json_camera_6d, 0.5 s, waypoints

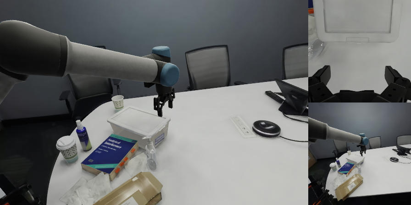R 56 41 884, 9 88 46, 59 -42 69, 85. Camera 670, -9 -88 -46
{"arm": {"position": [0.056, 0.041, 0.884], "rotation": [-0.803, -0.209, 0.558, 0.589, -0.422, 0.689], "gripper": 0.085}}

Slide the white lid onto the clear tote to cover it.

{"done": true}
